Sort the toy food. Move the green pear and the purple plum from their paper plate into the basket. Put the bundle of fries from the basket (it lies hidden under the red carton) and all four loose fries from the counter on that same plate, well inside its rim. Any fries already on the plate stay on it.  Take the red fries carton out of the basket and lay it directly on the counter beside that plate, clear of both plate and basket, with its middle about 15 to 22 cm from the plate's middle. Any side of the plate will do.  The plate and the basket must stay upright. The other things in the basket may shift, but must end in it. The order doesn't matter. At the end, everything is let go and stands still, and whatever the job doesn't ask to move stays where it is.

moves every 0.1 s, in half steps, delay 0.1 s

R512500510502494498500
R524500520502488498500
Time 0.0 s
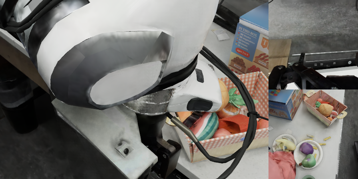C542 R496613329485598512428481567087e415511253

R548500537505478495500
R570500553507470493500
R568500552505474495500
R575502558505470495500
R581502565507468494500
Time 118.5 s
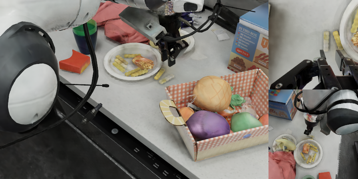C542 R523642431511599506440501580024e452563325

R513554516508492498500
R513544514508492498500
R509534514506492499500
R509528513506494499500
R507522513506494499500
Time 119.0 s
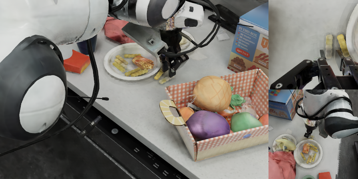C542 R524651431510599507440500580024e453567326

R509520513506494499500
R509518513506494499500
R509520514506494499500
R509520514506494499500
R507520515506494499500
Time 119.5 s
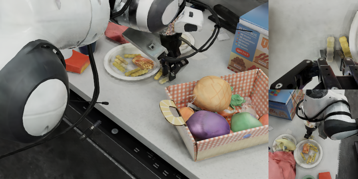C542 R524655431510599507440500580024e453568327

R507514515506494499500
R507508515506494499500
R507504513506494499500
R507502513506494499500
R506502511506494499476
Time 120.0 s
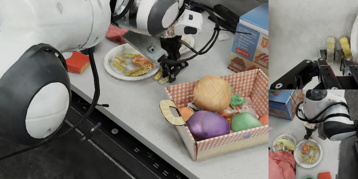C542 R524656432510599507440500580024e454570327

R506502511506494499476
R504504509504494499480
R501504506502496502488
R499504504502498502489
R498504502502500502489
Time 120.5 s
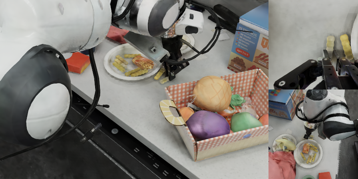C542 R525656433511599509438500578011e454570327

R498504502
R498504500
R498504498
R498504498
R498504498
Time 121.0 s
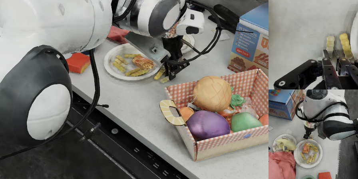C542 R525656433511599511438498578011e454570327

R498504498
R498504498
R498504498
R498504498
R498504498
R498504498
R498504498
R495482497
R493458493
R473430497498496500490
R453404501498492500490
R428414508496492501490
R408434508495492503490
R407460506494492501490
R405478505494494501490
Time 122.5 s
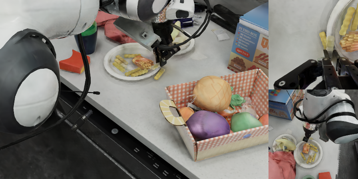C542 R517647439510599513434497575011e450565327

R411484506494496501490
R422482508
R438488504
R453492501497502496490
R467494497
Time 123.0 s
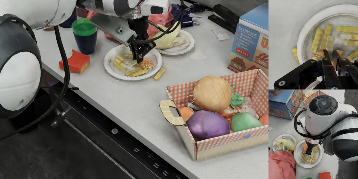C542 R501649443508599512430497571011e444562329

R476492495
R486492491499504496490
R494492491499504496490
R496494489499506496490
R498494488497506496490
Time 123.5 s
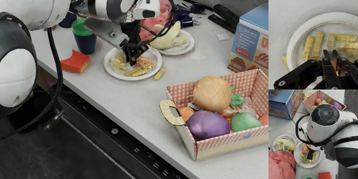C542 R497652444507599512429497571011e443562330

R496496491497506496490
R496496493499504496490
R497492495499504494490
R497492495499504496490
R496492493497504496514
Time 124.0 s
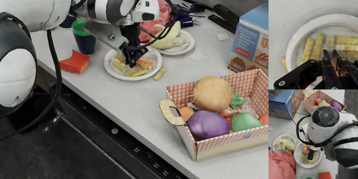C542 R496654444507599512429497571011e443562330

R498492492497504496512
R498492492497504496512
R499488494497504496500
R501486494499504494500
R501486496
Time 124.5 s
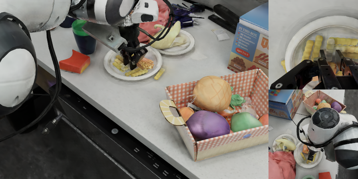C542 R496654444508599511430497571023e442562330

R501486494
R501490494
R501494494
R501498496
hold
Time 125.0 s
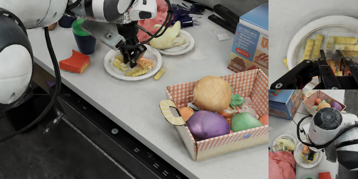C542 R496652443510599511431499572023e442560329

hold
hold
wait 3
R505474495498500502500
R508450488497498505500
R529436474494496509489
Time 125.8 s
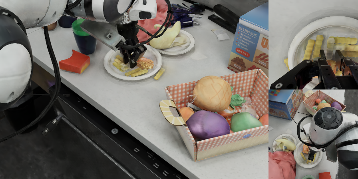C542 R496652443510599511431499572023e442560329

R547434460491494514489
R557442458491492516492
R556460462493492516492
R545476470495492515492
R533486481497492515494
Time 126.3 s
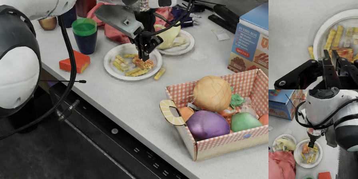C542 R507641435507600506431500572007e446557326

R523492491499492515500
R516496497501492514500
R509502504500492512500
R505502505500492512490
R504502507502492510496
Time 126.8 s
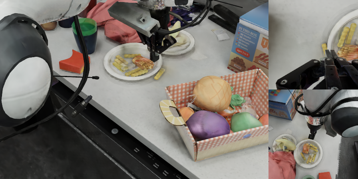C542 R513638430504600504430500572003e450559324

R505502505502492510500
R505500503502492510500
R507500503502492512500
R505500503502494512500
R500502508502494512500
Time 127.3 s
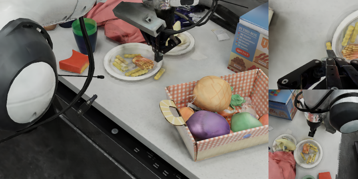C542 R516637429503600503430500571000e451560324

R496504511502494510500
R490506512502494510500
R488506513502494510500
R490506512502494510500
R490504512504494509500
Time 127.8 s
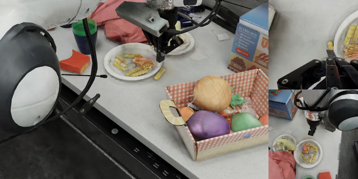C542 R516638428502600503430499571000e452561324

R496500513503494505500
R500494512505496503500
R502486510
R502486508
R501490504
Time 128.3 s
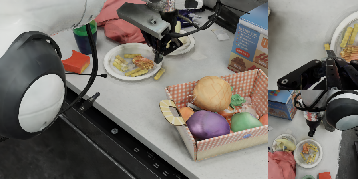C542 R515639430498600504428496569000e453564325

R500496500
hold
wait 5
R502522498
R502544500
R504562501500502500500
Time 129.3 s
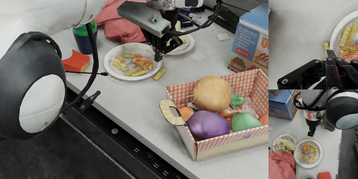C542 R515639430498600504428495569000e453564325

R507572503
R507566505
R506554507502500500500e506526507
R504544507e505522505
R504538509
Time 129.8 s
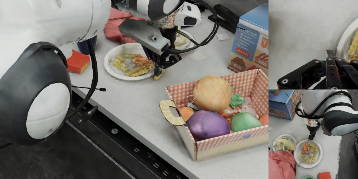C542 R515651429497600503428496570000e454568326

R504526511
R506514509
R500506512
R495500515
R495500515
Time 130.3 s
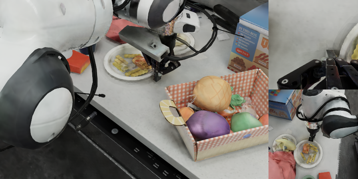C542 R515655429496600503428496570000e454570327

R498502513
R502510510
R504516509
R504518509
R504522509
R503522504
R502522500
R497522486
R492522473
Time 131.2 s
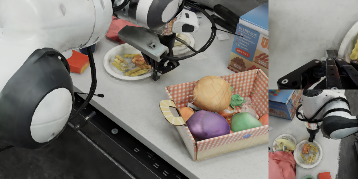C542 R515655430497600504428495569000e454569327

R488522460
R483522448
R479522437
R476522429
R476520433
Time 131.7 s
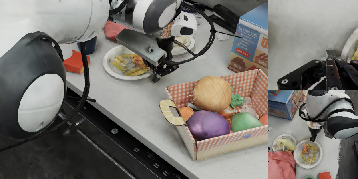C542 R514656427498600506428495570000e453562324

R481512445
R485506454
R487506464
R491482473
R494456483
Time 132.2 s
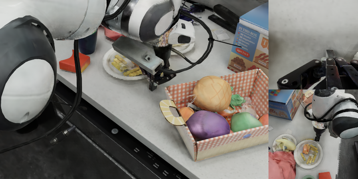C542 R512657421497600504428495570000e452555321

R498442490502490498514
R498434492504478497500
R498444492505468495507
R498456490507460493500
R498468488507456493504
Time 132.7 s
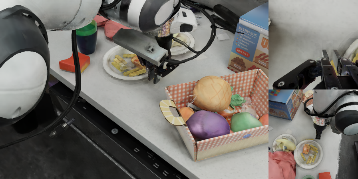C542 R512649422498600507421494562012e451552320

R500474490508452490506
R502476491508452488509
R504474491510452488500
R504474491509454486510
R504474491509456486505
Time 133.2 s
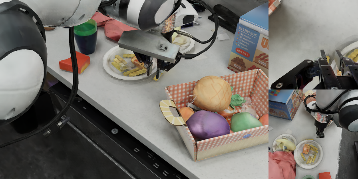C542 R512645423498599513407494536022e452548317

R502478489506464489505
R500482490504472489500
R500486490502482491500
R502490491500488492500
R502492491501494494500
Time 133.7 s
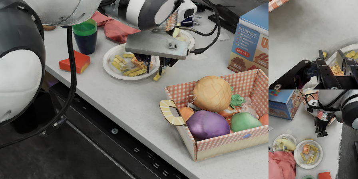C542 R513643423499599516402496519028e452545314

R502492491501496494500
R504492491501496494500
R504492491501498494500
R502492491
R500494492
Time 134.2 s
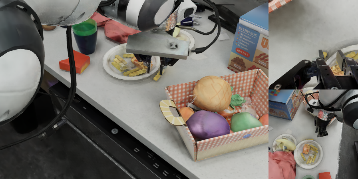C542 R513642422500599517401497517028e452545314

R499498496
hold
hold
hold
hold
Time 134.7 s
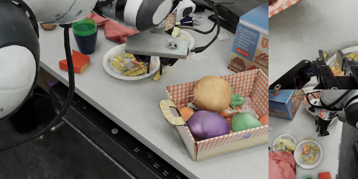C542 R513642421501599517401498516028e452543313

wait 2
R510502520504508501495
R518504539507516503495
R530508565511524506486
R538514588516530507490
R534518587516528507493
R536522597518530509491
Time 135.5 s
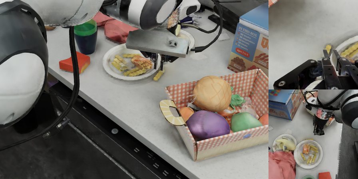C542 R517641427503598521404497527012e453547315

R536524605520534510490
R528518590518528509492
R524526581514522507500
R520532569511518506500
R516546560509512504500
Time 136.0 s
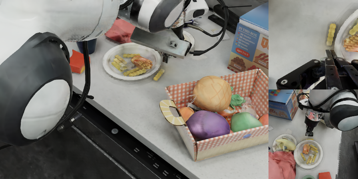C542 R522644438504596529410491542003e457559320

R510558551507506503490
R507562544
R506562538
R497542523501502504500
R488524511497500505500
